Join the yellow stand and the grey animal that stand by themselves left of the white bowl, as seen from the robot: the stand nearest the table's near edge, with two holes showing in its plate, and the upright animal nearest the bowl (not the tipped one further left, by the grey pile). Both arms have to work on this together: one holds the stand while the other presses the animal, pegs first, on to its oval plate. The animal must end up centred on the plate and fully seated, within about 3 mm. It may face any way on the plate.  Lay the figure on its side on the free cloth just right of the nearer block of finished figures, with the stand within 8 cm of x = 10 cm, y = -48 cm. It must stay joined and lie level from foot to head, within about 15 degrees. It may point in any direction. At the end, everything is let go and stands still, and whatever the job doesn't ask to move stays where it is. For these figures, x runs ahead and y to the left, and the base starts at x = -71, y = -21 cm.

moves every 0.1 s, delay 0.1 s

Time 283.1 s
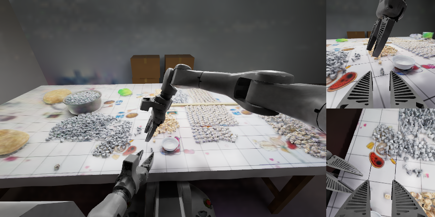C531 R478625383460591491480501598060e566545325 L484634366524528593597499476048e435591206 E500530

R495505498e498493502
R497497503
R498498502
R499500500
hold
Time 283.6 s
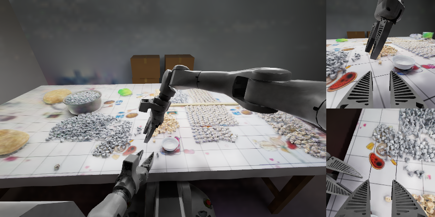C531 R477627383460591491480501598060e565544326 L484634366524528593597499476048e435591206 E500530

hold
R503500496 L499500496
R506500493 L498500493
R515500488500502500500 L495499485
R520501483500503500500 L493499480
R523501480499504500500 L494501479
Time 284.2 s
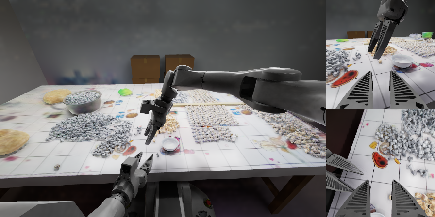C531 R480627379460591491480500598060e572544325 L483634362524528593597499476048e435589203 E500530

R521501480499504500500e532497495 L495501482
R518501484e526497495 L496500486
R517500489 L498499491
R513500490500502499500 L499499495
R510500492 L499499497
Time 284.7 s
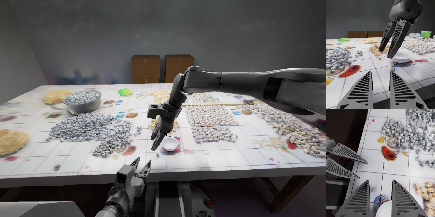C531 R488627370460591492484501599060e585544323 L481634355524528593597499476048e433584197 E500530

R507499494 L498499498
R506500495 L498499499
R504500496 L499498499
R504500496500502500500
R504500496
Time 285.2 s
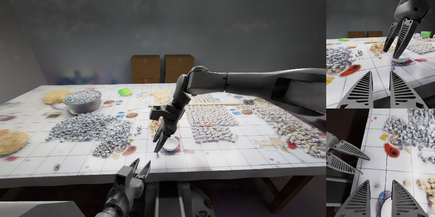C531 R491627367460591493485501599060e589544322 L481634354524528593597499476048e433584196 E500530

R505500495
R504500496
R503500498
hold
hold
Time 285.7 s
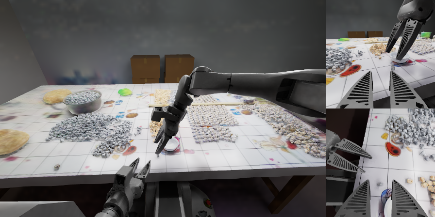C531 R493627366460591493486501599060e592544321 L481634354524528593597499476048e433584196 E500530

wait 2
R500504500500500501490
R500509500500500500490
R499513499500500500473
R500514500500500500478
R501514500500500500491
